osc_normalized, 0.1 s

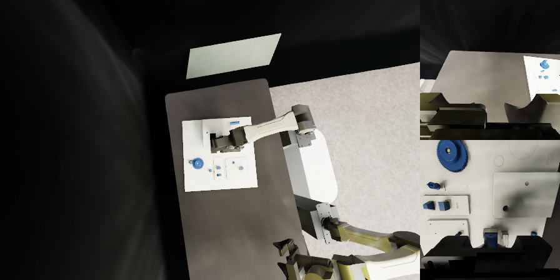R 378 -230 56, 11 -2 -99, -14 -99 0, 29. L 332 244 223, 74 -2 -67, -1 -100 2, 73. Camera 520 -124 1058, -2 -16 -99, -98 20 -1

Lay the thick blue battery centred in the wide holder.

[0.008, 0.000, -0.004, -0.002, -0.035, 0.000, 1.00, 0.000, 0.000, 0.000, 0.000, 0.000, 0.000, -0.97]
